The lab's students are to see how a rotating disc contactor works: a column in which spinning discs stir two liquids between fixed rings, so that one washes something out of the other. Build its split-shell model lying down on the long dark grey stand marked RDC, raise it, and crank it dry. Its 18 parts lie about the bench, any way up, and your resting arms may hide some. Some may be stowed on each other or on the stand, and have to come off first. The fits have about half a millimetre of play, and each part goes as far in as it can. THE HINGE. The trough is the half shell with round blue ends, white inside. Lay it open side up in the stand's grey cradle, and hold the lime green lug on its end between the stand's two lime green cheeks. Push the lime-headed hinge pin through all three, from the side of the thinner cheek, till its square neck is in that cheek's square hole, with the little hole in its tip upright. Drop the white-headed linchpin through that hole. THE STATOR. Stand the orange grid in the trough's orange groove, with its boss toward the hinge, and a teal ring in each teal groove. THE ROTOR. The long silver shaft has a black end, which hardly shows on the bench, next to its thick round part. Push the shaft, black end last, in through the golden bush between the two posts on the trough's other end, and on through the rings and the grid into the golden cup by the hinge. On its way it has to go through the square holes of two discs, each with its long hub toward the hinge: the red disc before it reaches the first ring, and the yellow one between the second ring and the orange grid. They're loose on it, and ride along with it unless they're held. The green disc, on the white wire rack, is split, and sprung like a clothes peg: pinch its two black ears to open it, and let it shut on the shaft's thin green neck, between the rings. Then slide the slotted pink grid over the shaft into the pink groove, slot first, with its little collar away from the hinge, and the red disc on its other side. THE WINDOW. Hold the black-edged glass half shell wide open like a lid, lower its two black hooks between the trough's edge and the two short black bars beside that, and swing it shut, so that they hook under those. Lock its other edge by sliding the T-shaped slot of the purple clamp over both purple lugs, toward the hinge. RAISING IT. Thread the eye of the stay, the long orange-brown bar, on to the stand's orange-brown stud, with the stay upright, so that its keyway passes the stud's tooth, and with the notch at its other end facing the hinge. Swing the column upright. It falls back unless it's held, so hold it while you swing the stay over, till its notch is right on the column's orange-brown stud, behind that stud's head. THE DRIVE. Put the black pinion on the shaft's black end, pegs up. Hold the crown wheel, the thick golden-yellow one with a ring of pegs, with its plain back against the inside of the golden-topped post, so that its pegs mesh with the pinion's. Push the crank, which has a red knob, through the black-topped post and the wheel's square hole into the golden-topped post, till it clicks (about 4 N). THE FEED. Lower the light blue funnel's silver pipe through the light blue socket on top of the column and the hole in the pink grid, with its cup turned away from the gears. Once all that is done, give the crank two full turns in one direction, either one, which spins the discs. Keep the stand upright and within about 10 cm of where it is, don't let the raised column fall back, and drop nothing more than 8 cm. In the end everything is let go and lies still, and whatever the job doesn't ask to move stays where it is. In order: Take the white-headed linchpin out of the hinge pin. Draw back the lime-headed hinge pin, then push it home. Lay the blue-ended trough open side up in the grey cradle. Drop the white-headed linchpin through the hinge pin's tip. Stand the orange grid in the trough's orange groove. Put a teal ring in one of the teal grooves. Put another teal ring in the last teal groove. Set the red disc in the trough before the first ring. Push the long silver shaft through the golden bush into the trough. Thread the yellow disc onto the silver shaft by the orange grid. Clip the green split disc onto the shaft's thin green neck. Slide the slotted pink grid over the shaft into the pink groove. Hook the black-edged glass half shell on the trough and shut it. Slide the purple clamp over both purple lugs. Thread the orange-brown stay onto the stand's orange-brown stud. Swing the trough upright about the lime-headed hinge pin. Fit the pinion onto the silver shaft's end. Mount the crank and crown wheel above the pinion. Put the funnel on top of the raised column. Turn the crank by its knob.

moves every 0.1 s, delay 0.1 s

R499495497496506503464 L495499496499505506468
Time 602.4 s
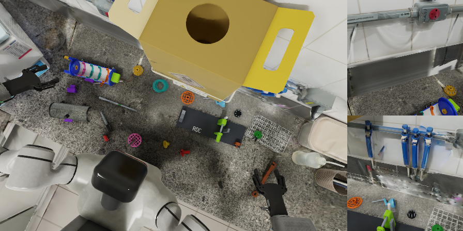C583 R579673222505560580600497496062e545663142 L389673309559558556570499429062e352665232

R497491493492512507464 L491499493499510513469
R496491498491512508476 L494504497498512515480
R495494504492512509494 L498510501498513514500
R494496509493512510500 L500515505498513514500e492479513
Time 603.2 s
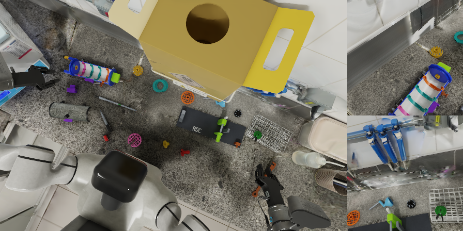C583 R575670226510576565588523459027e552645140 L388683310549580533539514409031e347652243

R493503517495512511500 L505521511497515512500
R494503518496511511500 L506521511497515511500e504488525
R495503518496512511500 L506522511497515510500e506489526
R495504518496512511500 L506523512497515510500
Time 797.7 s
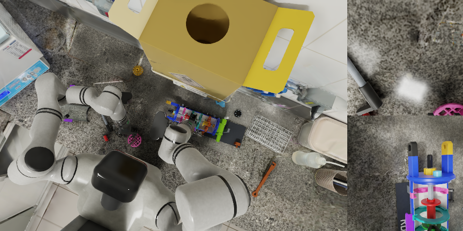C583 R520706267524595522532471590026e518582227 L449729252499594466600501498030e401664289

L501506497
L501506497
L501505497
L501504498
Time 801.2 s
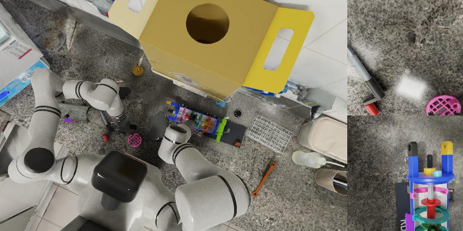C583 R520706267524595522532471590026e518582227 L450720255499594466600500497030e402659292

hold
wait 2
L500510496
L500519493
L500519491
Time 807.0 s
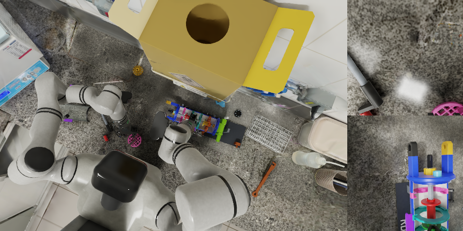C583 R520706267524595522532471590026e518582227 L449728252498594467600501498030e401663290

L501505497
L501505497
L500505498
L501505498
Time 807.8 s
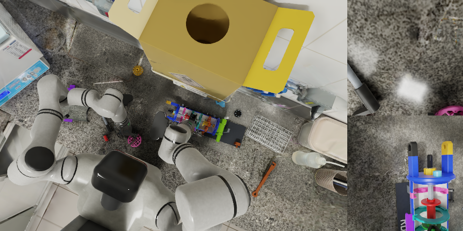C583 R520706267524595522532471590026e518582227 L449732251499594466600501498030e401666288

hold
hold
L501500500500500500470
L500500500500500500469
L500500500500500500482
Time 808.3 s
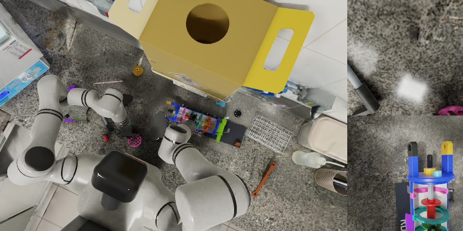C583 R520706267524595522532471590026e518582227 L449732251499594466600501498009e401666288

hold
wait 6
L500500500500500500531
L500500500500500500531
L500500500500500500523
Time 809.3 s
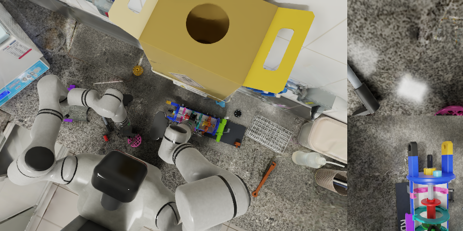C583 R520706267524595522532471590026e518582227 L449732251499594466600501498017e401666288

L500500500500500500505
hold
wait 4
L500491503
L501483506
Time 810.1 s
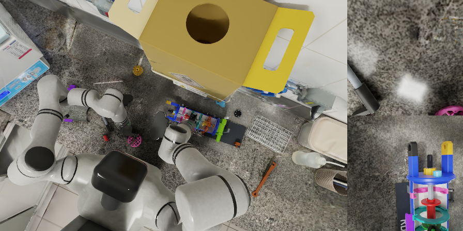C583 R520706267524595522532471590026e518582227 L449732251499594466600501498030e401665288

L500479508
L499479508
L499480509
L499480509
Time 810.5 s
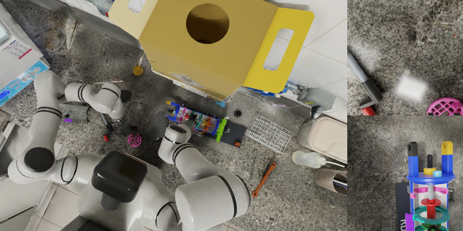C583 R520706267524595522532471590026e518582227 L450723253499594466600500498030e402661291

L499488506
L499496503
hold
hold
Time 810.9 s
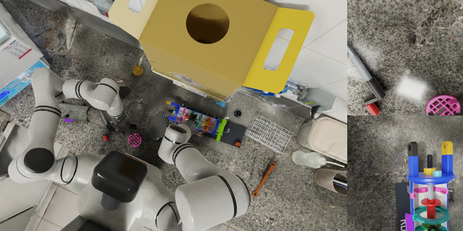C583 R520706267524595522532471590026e518582227 L450719255499594466600500497030e402658292

L499510497
L500518494
L501519491
L501510494
L500508495
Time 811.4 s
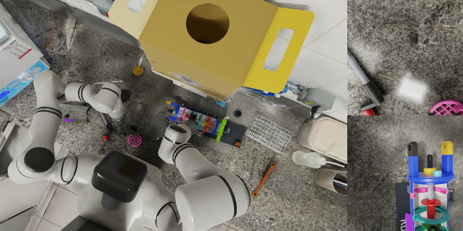C583 R520706267524595522532471590026e518582227 L449725254498594467600501498030e402662291

L501510496
L501510495
L501508496
L500506497
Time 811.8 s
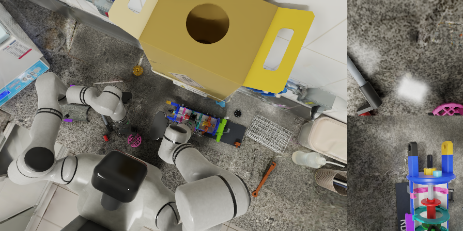C583 R520706267524595522532471590026e518582227 L449729252498594467600501498030e401664289

L501505497
L501505497
L501505497
L500505497
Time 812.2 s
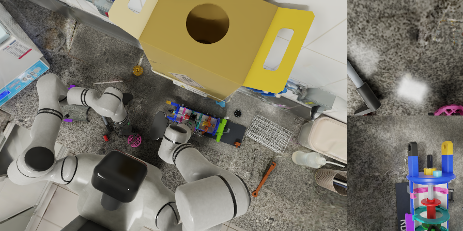C583 R520706267524595522532471590026e518582227 L449731251498594467600501498030e401665289

L500504498
L501502498
hold
hold
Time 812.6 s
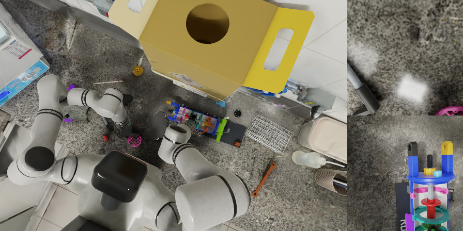C583 R520706267524595522532471590026e518582227 L449732251499594466600501498030e401666288

hold
hold
L500500500500500500469
L500500500500500500469
L500500500500500500482
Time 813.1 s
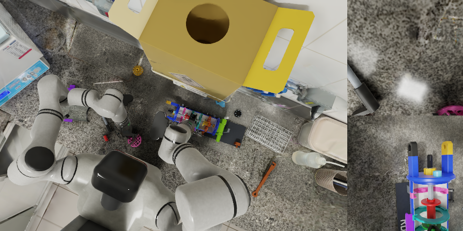C583 R520706267524595522532471590026e518582227 L449732251499594466600501498009e401666288

hold
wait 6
L500500500500500500531
L500500500500500500531
L500500500500500500523
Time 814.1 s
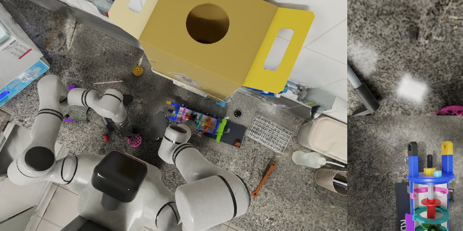C583 R520706267524595522532471590026e518582227 L449732251499594466600501498016e401666288

L500500500500500500505
hold
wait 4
L500492503
L500483506
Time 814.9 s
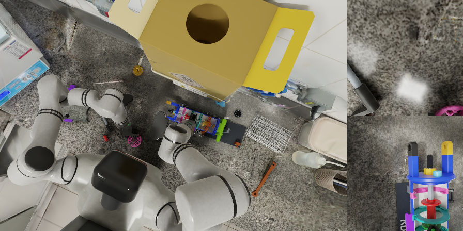C583 R520706267524595522532471590026e518582227 L449732251499594466600501498030e401665288

L499479509
L499479509
L499479509
L499479509
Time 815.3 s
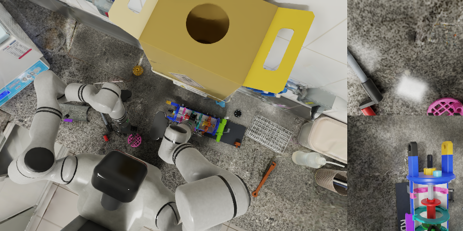C583 R520706267524595522532471590026e518582227 L450723253499594466600500498030e402661291

L499488506
L499497503
hold
hold
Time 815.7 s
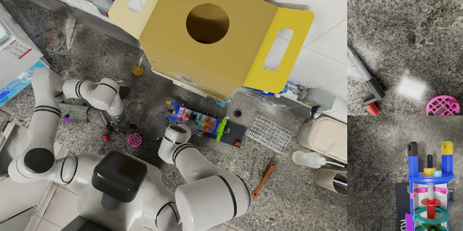C583 R520706267524595522532471590026e518582227 L450719255499594466600500498030e402658292

L498510497
L498518494
L500519491
L501510495
L501508496
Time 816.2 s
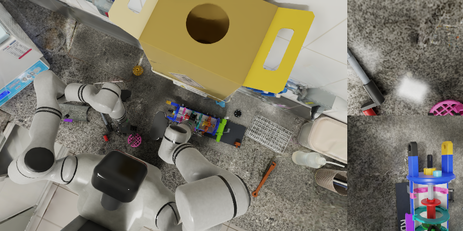C583 R520706267524595522532471590026e518582227 L449725253498594467600501498030e401662291

L501509496
L501509495
L501508496
L500506497
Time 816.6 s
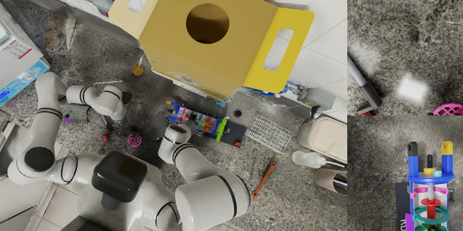C583 R520706267524595522532471590026e518582227 L449729252498594467600501498030e401664289

L500505497
L501505497
L501505497
L501505497
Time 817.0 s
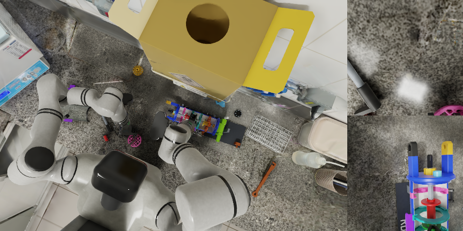C583 R520706267524595522532471590026e518582227 L449731251498594467600501498030e401665289

L500503498
hold
hold
hold
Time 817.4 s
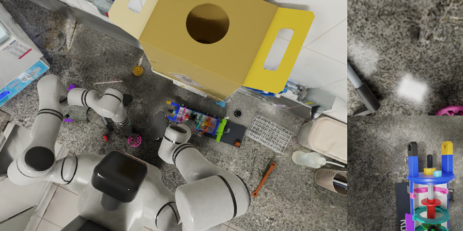C583 R520706267524595522532471590026e518582227 L449732251498594466600501498030e401666288

hold
L501500499500500500470
L500500500500500500470
L500500500500500500482
hold
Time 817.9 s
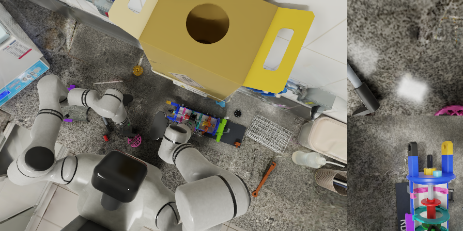C583 R520706267524595522532471590026e518582227 L449732251498594466600501498000e401666288

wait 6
L500500500500500500531
L500500500500500500531
L500500500500500500523
L500500500500500500505
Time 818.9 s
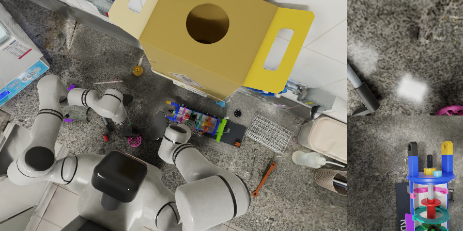C583 R520706267524595522532471590026e518582227 L449732251499594466600501498028e401666288

hold
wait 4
L500492503
L500483506
L500479508
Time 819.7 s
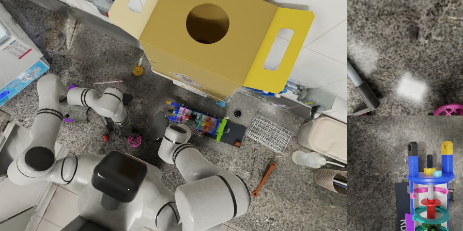C583 R520706267524595522532471590026e518582227 L449730251499594466600501498030e401665289

L499480508
L499480509
L499479509
L499488505
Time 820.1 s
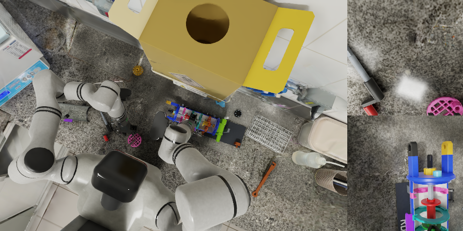C583 R520706267524595522532471590026e518582227 L450721254499594466600500498030e402660291

L499497502
hold
hold
L500489503501493501500
L500478506502485501500
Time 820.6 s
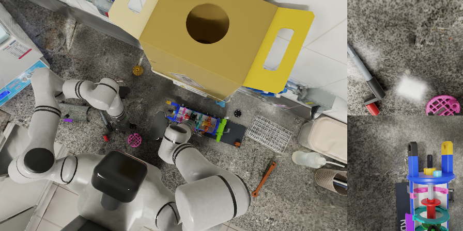C583 R520706267524595522532471590026e518582227 L450718255499594466600501500030e402657293

L500477507504484501500
L499480506504484502500
L500482504503484501500
L500483503503483500500e491481504
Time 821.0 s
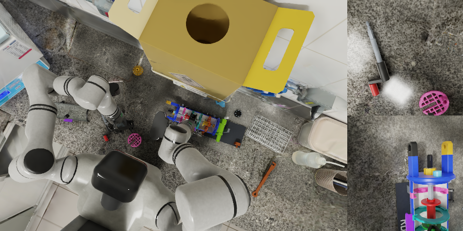C583 R520706267524595522532471590026e518582227 L450710257505596471597502525030e400652294

L501485502502483500500e491481504
L501486503502484500500
L502489502502484500500
L502491501502483500500
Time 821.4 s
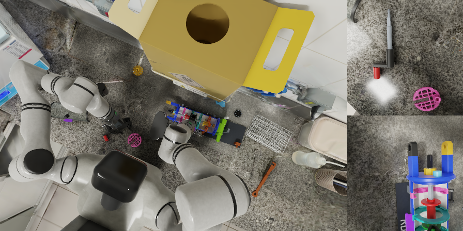C583 R520706267524595522532471590026e518582227 L450704258511596476587502549030e397645296

L502497500502487499500
L502502500501491499500
L502504499500491500500
L502505499501491500500
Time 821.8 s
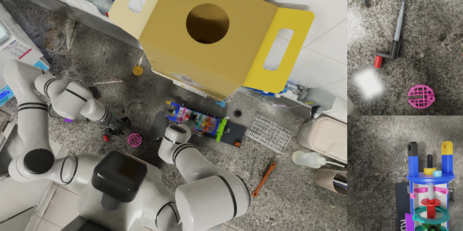C583 R520706267524595522532471590026e518582227 L451703258516597480576501565030e395643296

L502503499501496499500
hold
hold
hold
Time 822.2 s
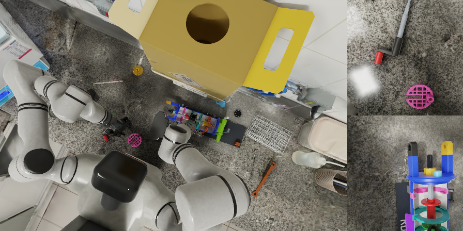C583 R520706267524595522532471590026e518582227 L452704258517597482572500569030e394644295

hold
L503514497
L505528495
L507534491
L508534491
L507531492
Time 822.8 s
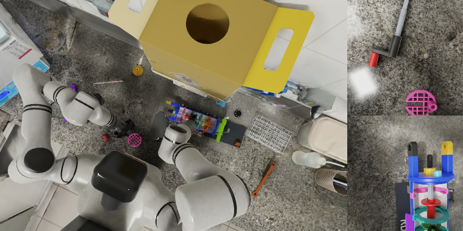C583 R520706267524595522532471590026e518582227 L453715256517597483572500569030e395652294

L506526493
L505521494
L505517495
L504513496
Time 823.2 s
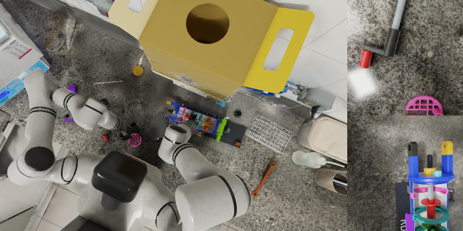C583 R520706267524595522532471590026e518582227 L455725254517597482572500569030e395660290

L503511497
L502509497
L501507498e502510495
L501504498e502508496
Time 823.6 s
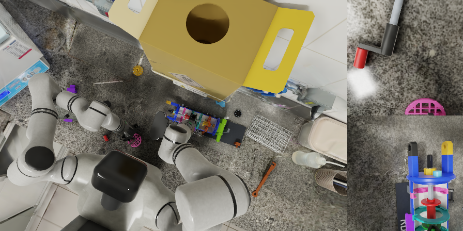C583 R520706267524595522532471590026e518582227 L456730253518597482572499569030e395663289

L500504498
L500505499
L501506499
L501505499
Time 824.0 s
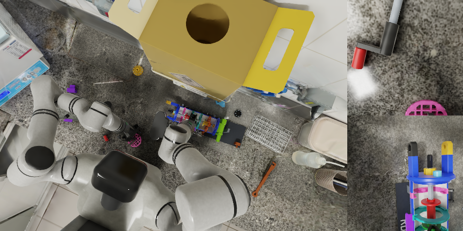C583 R520706267524595522532471590026e518582227 L456731253518597482572500569030e395665288

L501504498
L501503499
hold
hold
